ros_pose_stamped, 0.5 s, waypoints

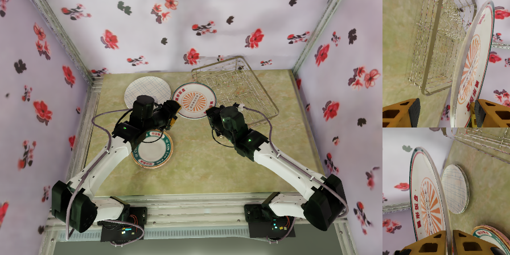R 344 -62 252, 79 43 -44, -33 -30 -89, 4. L 346 64 254, 58 -64 -50, 33 -38 87, 49. Camera -109 6 982, 47 0 -88, -2 -100 -2
right_pose: {position: {x: 0.3436, y: -0.0622, z: 0.2519}, orientation: {x: -0.750, y: 0.396, z: -0.294, w: 0.442}}
right_gripper: {position: 0.0037}
left_pose: {position: {x: 0.3458, y: 0.0640, z: 0.2544}, orientation: {x: 0.810, y: 0.308, z: 0.183, w: 0.465}}
left_gripper: {position: 0.0493}

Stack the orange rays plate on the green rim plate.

right_pose: {position: {x: 0.3437, y: -0.0622, z: 0.2521}, orientation: {x: -0.749, y: 0.396, z: -0.294, w: 0.442}}
right_gripper: {position: 0.0000}
left_pose: {position: {x: 0.3508, y: 0.0566, z: 0.2541}, orientation: {x: 0.805, y: 0.307, z: 0.188, w: 0.472}}
left_gripper: {position: 0.0502}
